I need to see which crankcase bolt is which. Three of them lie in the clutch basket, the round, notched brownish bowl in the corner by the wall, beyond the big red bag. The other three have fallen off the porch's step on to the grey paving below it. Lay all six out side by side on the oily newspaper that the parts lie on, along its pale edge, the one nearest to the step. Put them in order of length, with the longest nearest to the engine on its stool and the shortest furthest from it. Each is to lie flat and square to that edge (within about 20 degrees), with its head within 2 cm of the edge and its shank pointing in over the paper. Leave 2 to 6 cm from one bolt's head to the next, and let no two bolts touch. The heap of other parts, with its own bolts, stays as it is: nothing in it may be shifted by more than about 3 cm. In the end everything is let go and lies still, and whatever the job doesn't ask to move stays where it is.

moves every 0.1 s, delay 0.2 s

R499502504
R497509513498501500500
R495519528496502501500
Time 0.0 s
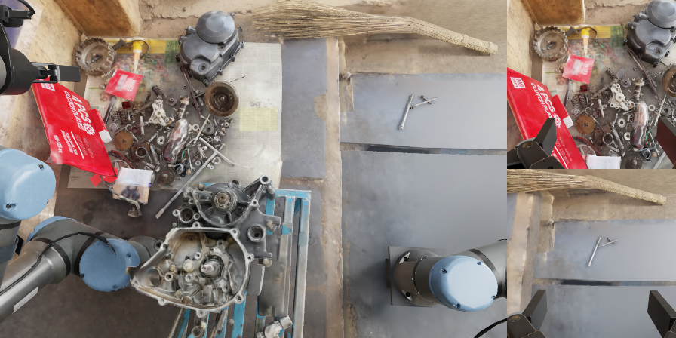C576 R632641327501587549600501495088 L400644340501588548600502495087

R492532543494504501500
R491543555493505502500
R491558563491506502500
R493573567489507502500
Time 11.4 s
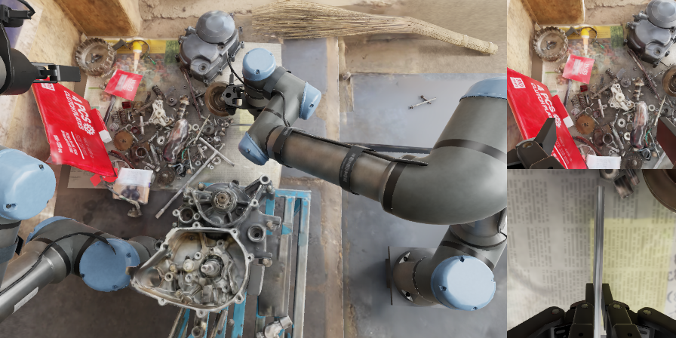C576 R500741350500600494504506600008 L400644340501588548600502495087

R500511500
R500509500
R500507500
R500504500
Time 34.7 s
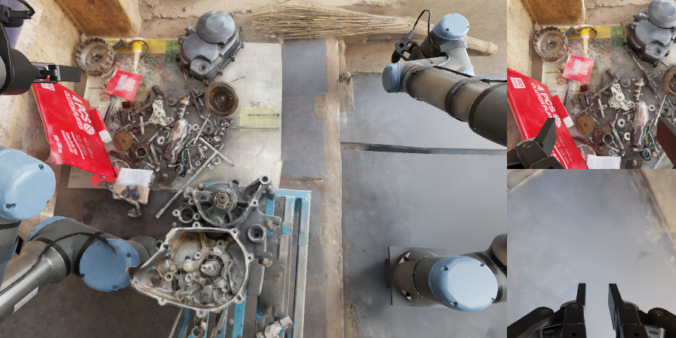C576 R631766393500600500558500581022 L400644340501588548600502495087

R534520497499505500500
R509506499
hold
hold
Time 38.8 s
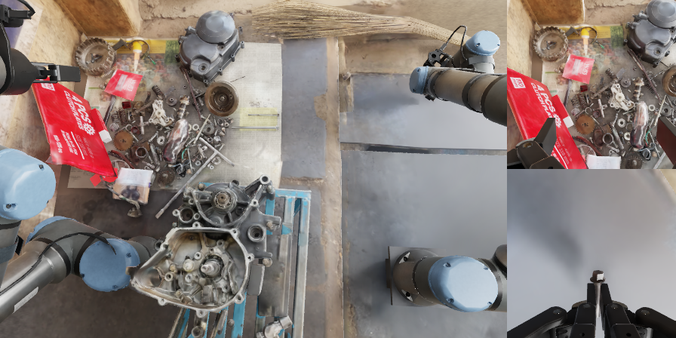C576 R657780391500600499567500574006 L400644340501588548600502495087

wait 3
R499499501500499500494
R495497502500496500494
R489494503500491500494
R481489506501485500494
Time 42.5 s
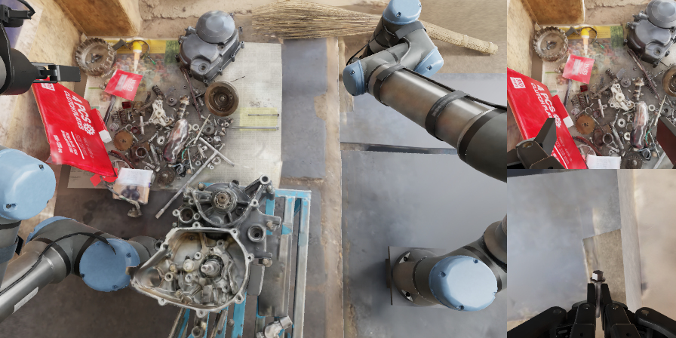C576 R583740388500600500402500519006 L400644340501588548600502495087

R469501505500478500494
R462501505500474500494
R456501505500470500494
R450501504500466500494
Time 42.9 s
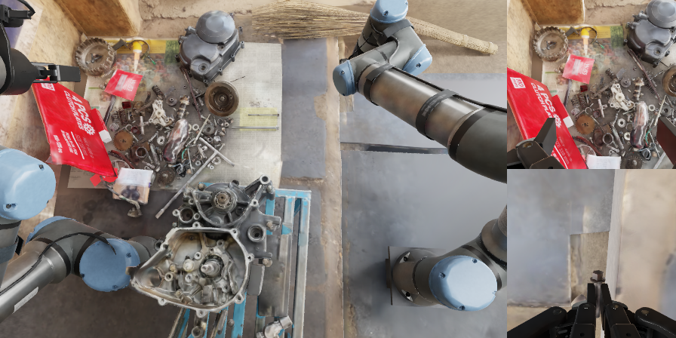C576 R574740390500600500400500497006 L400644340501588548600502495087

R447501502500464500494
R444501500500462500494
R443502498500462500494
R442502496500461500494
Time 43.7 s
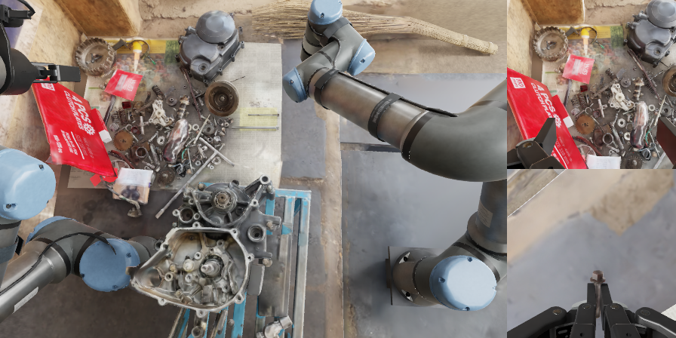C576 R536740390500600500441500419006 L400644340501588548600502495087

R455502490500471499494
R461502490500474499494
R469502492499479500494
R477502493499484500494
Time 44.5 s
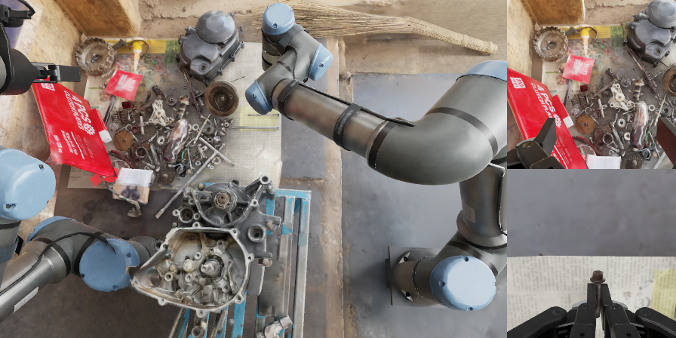C576 R511741384500600500496500400006 L400644340501588548600502495087

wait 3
R500505500
R501509500
R501512500
R501512499
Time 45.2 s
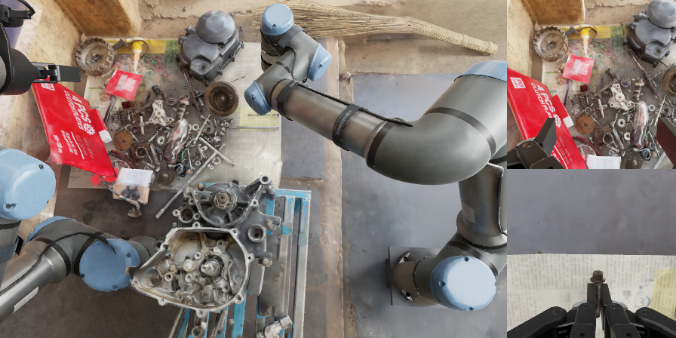C576 R510742384500600500496500400006 L400644340501588548600502495087

R501510500
R501507500
R501505500
R501504499
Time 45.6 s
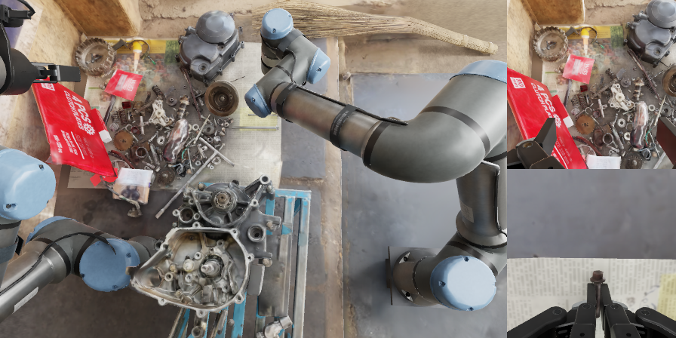C576 R510746384500600500496500400006 L400644340501588548600502495087

R501503499
R501502499
R500501500500500500516
R500500500500500500516
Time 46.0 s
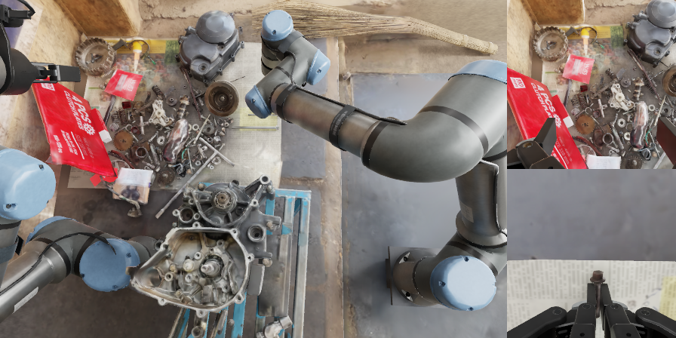C576 R511747384500600500496500400006 L400644340501588548600502495087

R500494500500500500516
R500488500500500500506
R500482500
R499481501
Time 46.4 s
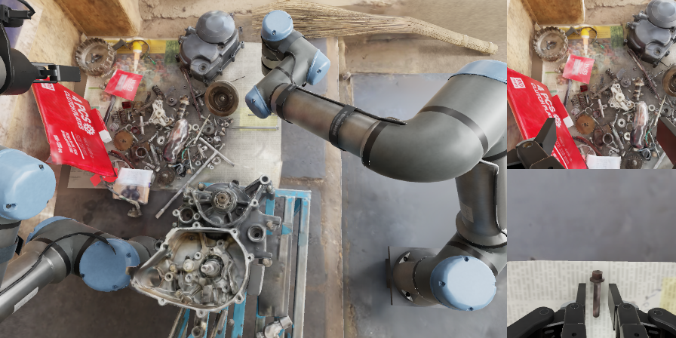C576 R511746384500600500496500400022 L400644340501588548600502495087

R499487501
R499493501
R500497501
R500497501
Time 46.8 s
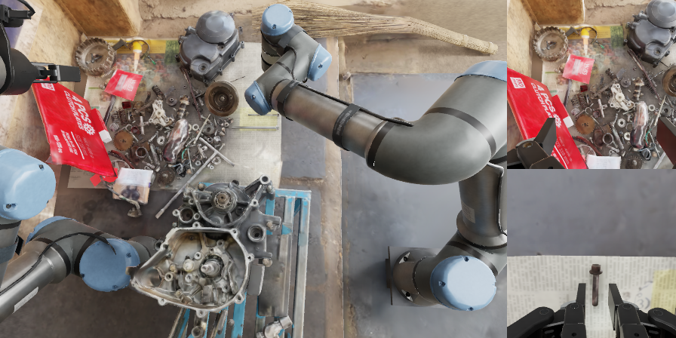C576 R511742384501600499496499400022 L400644340501588548600502495087

R500498500
R500498500
hold
hold
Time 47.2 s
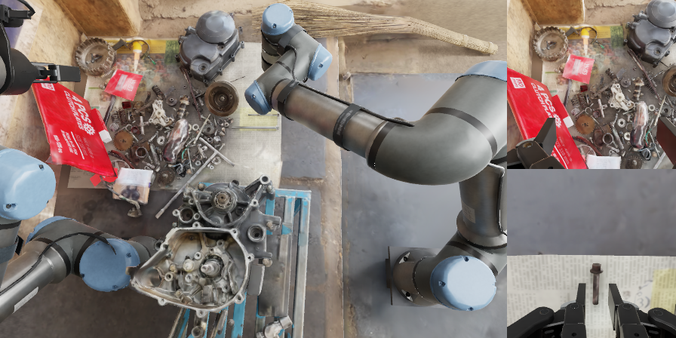C576 R511741384500600500496500400022 L400644340501588548600502495087

R521494505500503500500
R576479513500511500500
R648461516500521500500
R619468510500517500500
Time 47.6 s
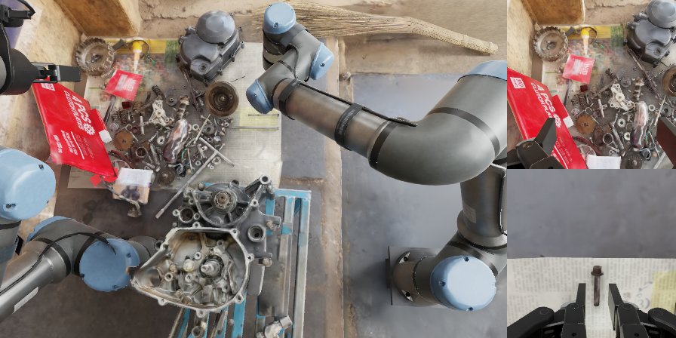C576 R515740385500600500494500400022 L400644340501588548600502495087

R638467495500519500500
R648470475500521500500
R634473476500519500500
R602481469501516500500
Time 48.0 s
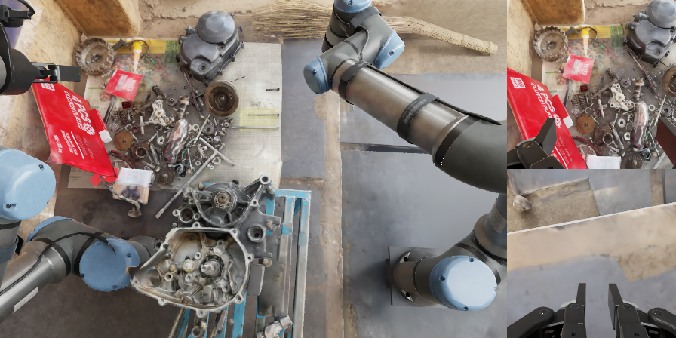C576 R563728387500600499471500404022 L400644340501588548600502495087

R565490475500511500500
R557492478500510500500
R513498495
hold
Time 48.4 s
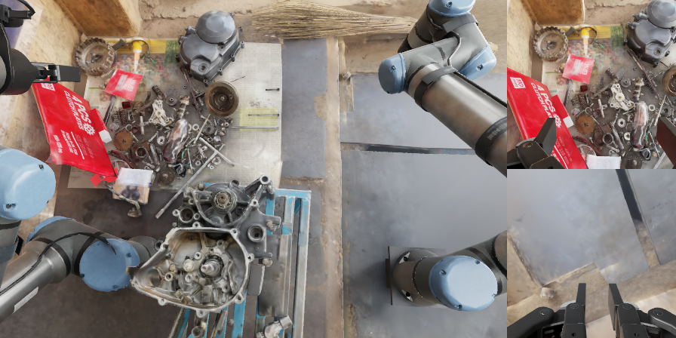C576 R601720376500600500452500412022 L400644340501588548600502495087

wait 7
L499502505
L498508518498501503500
L494517536495503506500
L489529554493504508500
L480541566491505509500
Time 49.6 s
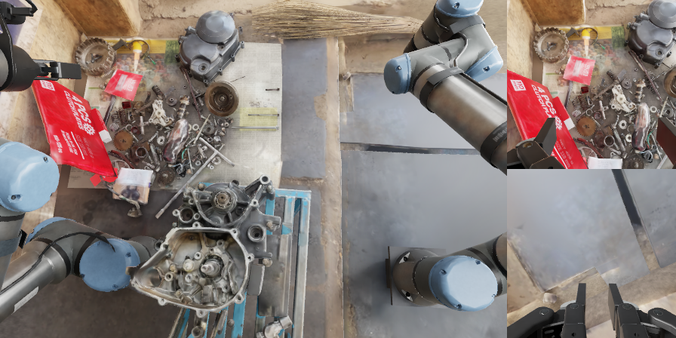C576 R603720375500600500451500413022 L399645343500589547600503494087

L473555573490506509500
L464566573488507509500
L458575568488507508500
L455577559489507507500
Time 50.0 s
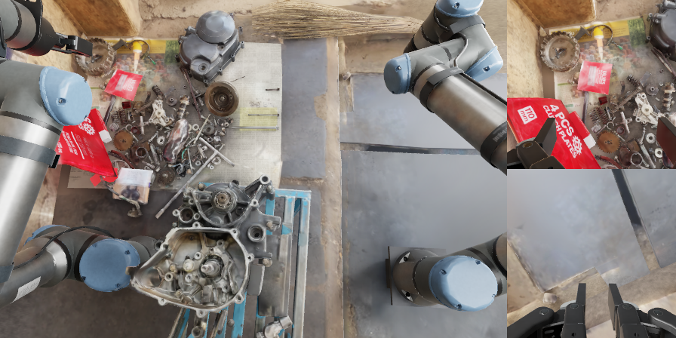C576 R603720375500600500451500413022 L392661367492593536598514487087

L457573546490506505500
L464561533492504503500
L476540519495502502500
L489519509
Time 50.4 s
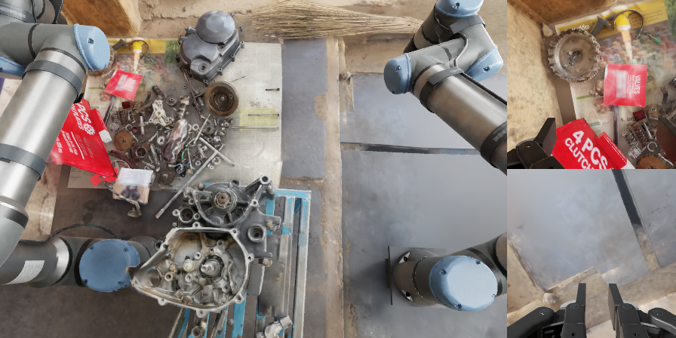C576 R603720375500600500451500413022 L377688387487596524595519477087

L497504502
hold
hold
hold
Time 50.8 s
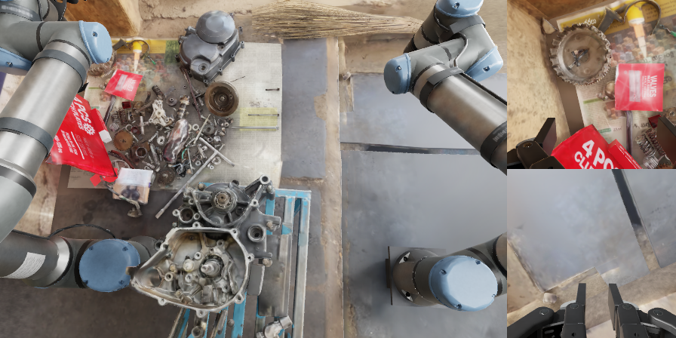C576 R603720375500600500451500413022 L373695390486597522595519475087

L498505504498498499500
L493519515495490499500
L486539529492480498500
L480557537489472498500
L477565537488470498500
L479562530489473500500
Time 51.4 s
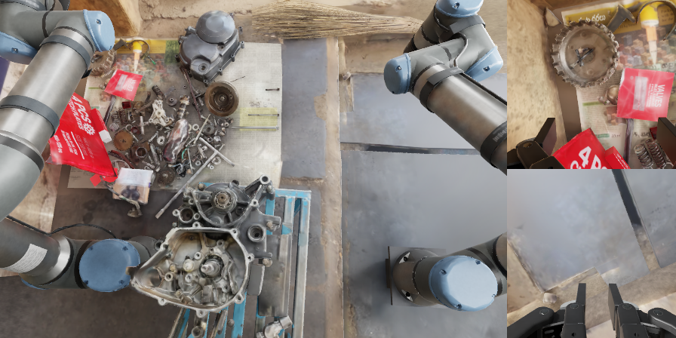C576 R603720375500600500451500413022 L370703397485598513598517489087

L486545519493482501500
L493522508497492501500
L498506502
hold
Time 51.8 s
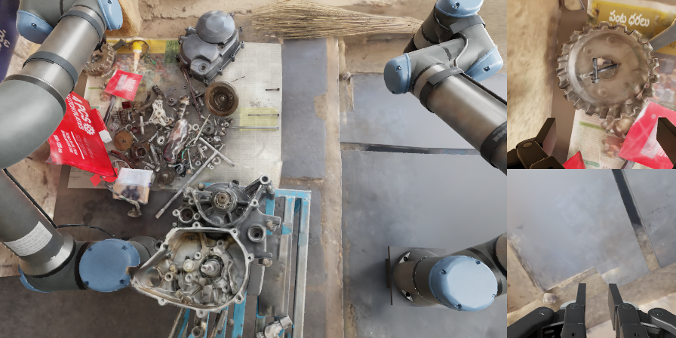C576 R603720375500600500451500413022 L363723406484599497597517516087

hold
hold
L499501501500500500460
L499502501500500500460
L499502501500500500460
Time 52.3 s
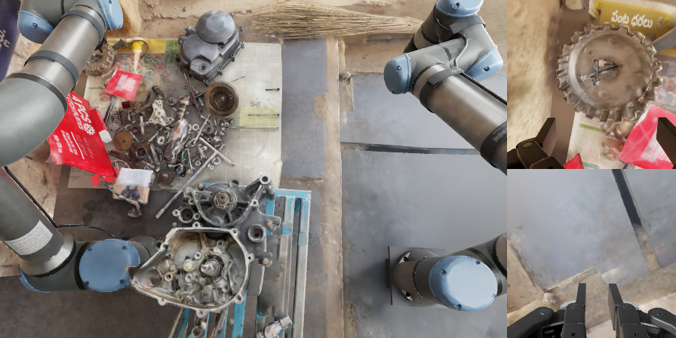C576 R603720375500600500451500413022 L363723406484599497597517516087

L500502501500500500460
L499502500500500500464
L499502500500500500472
L499502500500500500489
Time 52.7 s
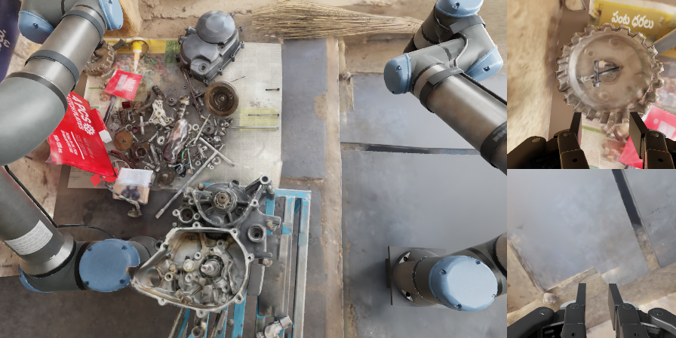C576 R603720375500600500451500413022 L363724407484599497597517516037

L499503500
L499502500
hold
hold
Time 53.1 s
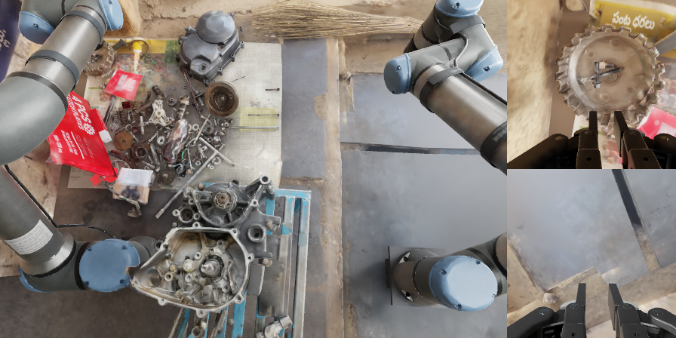C576 R603720375500600500451500413022 L362725407484599497597517516017

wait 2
L495512503
L486533507
L482542508
L488528505
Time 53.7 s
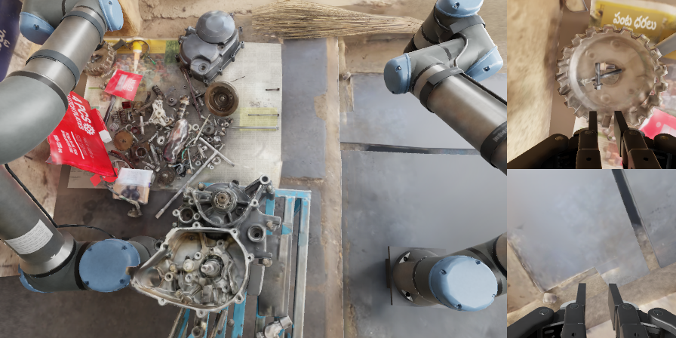C576 R603720375500600500451500413022 L361727407484599497597517516017

L497509501
hold
hold
hold
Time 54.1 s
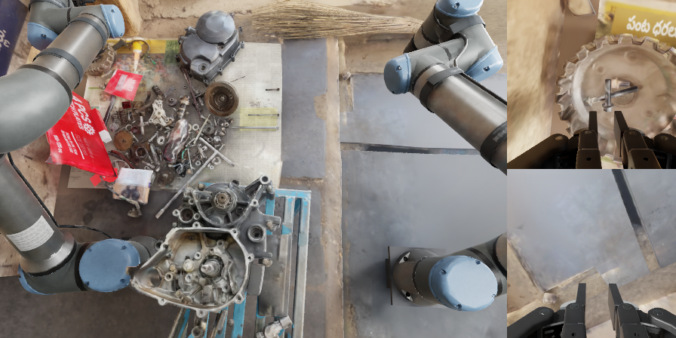C576 R603720375500600500451500413022 L358736409484599497597517516017

L500502500
L500503500
L500509500
L500514500
L500518500
L500514500
L500509499
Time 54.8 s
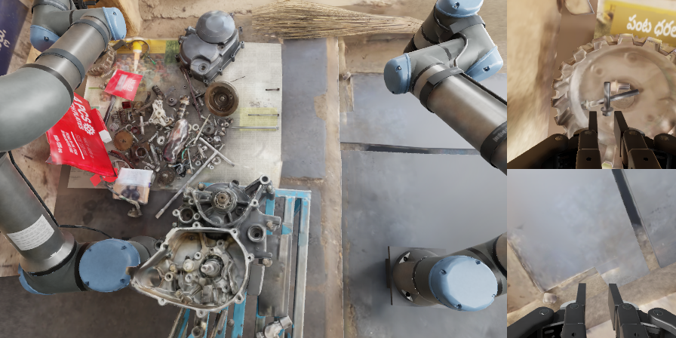C576 R603720375500600500451500413022 L358739409484599497597517516017

L500504499
L500502499
hold
L500501500500500500483
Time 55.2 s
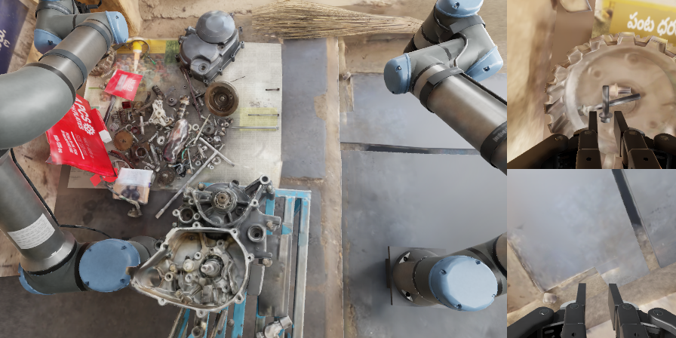C576 R603720375500600500451500413022 L358742409484599497597517516017

L500501500500500500483
L500501500500500500484
L500500500500500500488
L500500500500500500488
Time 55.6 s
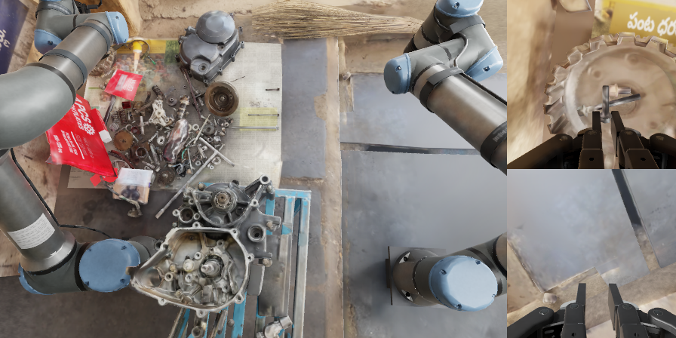C576 R603720375500600500451500413022 L358742409484599497597517516011

L500500499500500500488
hold
hold
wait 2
L501494500
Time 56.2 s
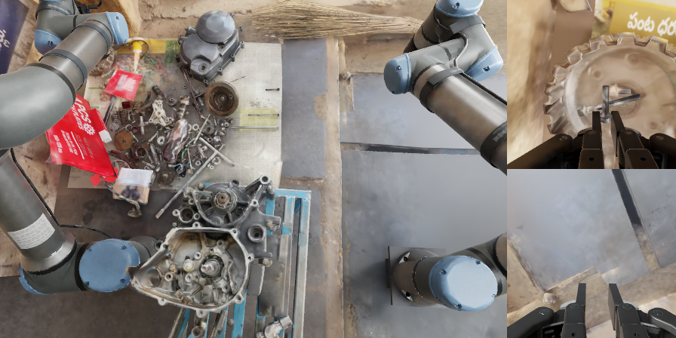C576 R603720375500600500451500413022 L358742409484599497597517516011

L502488500
L503483500
L504480501
L504481501
L503480502
L503480502
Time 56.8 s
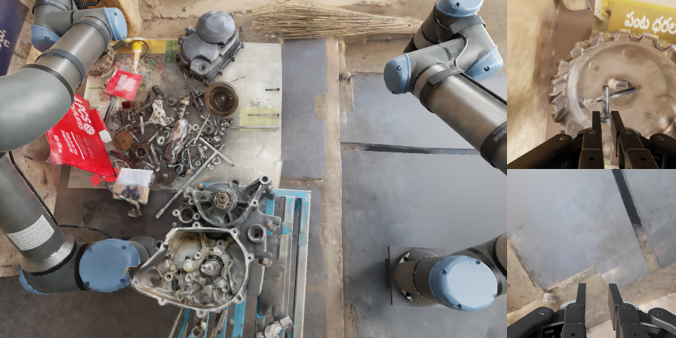C576 R603720375500600500451500413022 L358737409484599496597517516011

L503480502
L504480501
L503481501
L502486501
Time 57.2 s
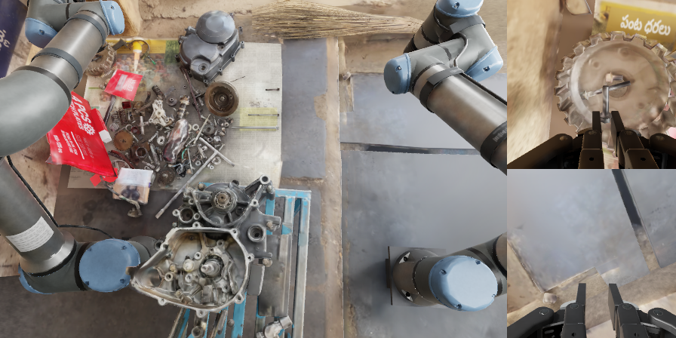C576 R603720375500600500451500413022 L359732409484599496597517516011

L501493502
L501497502
L501497501
L501497501
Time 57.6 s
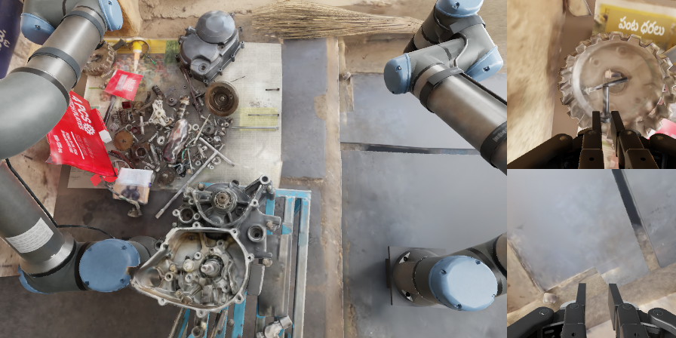C576 R603720375500600500451500413022 L360728409483599496597517516011

L500497501
L500498501
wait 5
L504499501
L514498503501498499490
L529495507502496498490
L546492511503493497490
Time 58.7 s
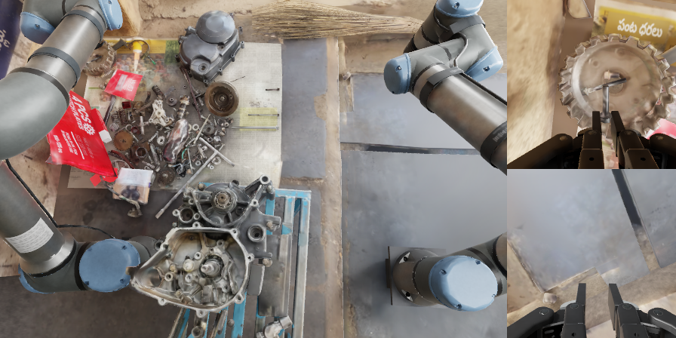C576 R603720375500600500451500413022 L361727409484599497597517517011

L560490512504492497490
L574487513505490496490
L585486510505489495490
L594485507504487494490
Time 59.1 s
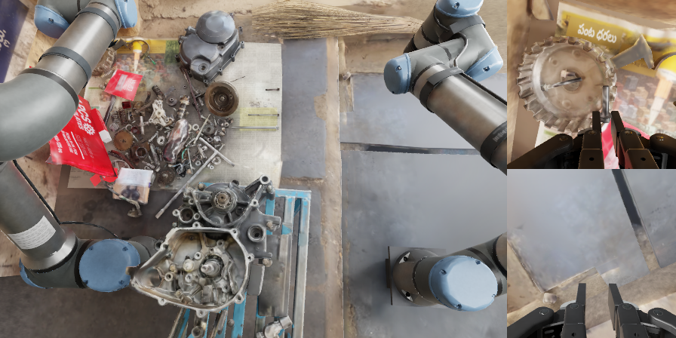C576 R603720375500600500451500413022 L378724413487599500596512525011

L601483502504486494490
L606482496503485493490
L610480490503485492490
L610481483501485492490
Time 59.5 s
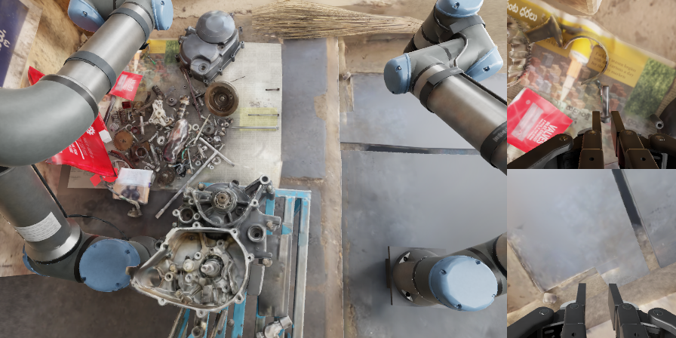C576 R603720375500600500451500413022 L412718415494600504591504541011

L608480477500485492490
L604480471499485492490
L599480467499486492490
L592482463498487493490
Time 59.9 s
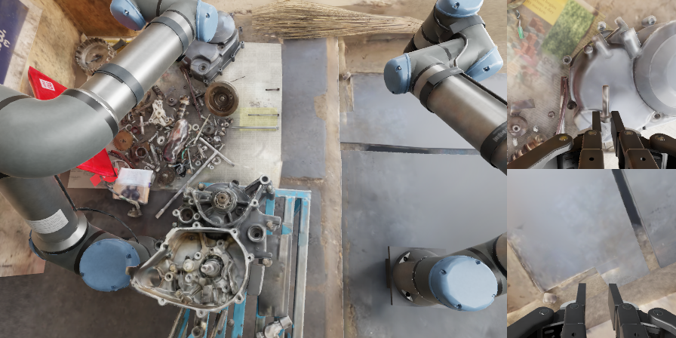C576 R603720375500600500451500413022 L451711409503600505582494558011

L582484462497488494490
L572485462497489494490
L560487464497490495490
L549489469497492496490
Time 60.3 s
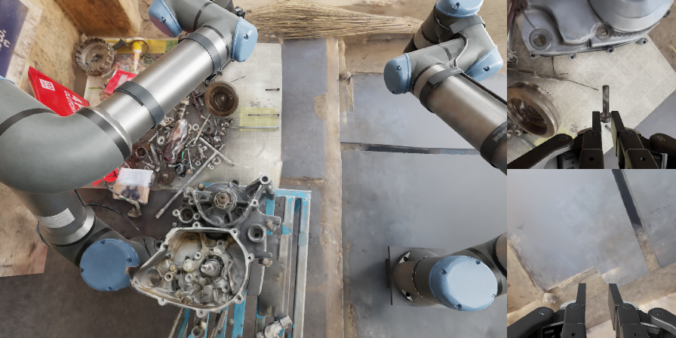C576 R603720375500600500451500413022 L483704396512599504570489570011

L535492477497494497490
L521496485498497498490
L509498494
L503500498
